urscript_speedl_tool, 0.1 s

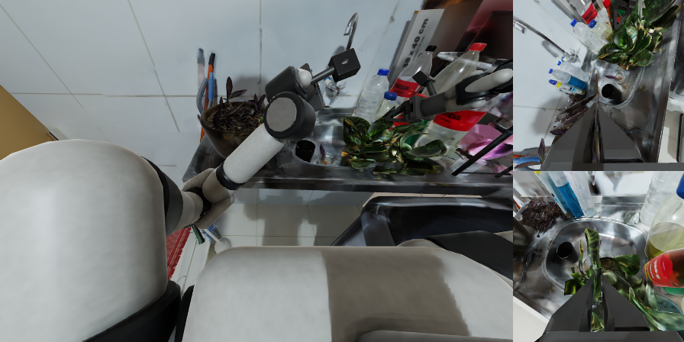R 477 254 515, -35 68 64, 93 22 28, 11. L 153 165 420, 59 49 64, 29 61 -74, 3. Base. Camera 421, 0 71 70, 100 -1 0

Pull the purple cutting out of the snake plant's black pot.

speedl(in_tool([-0.003, -0.003, 0.004, 0.05, 0.03, -0.01]), a=5) # right
rq_move(255) # right
speedl(in_tool([0.000, 0.000, 0.000, 0.00, 0.00, 0.00]), a=5) # left
rq_move(249) # left
set_base([0.000, 0.000, 0.00])
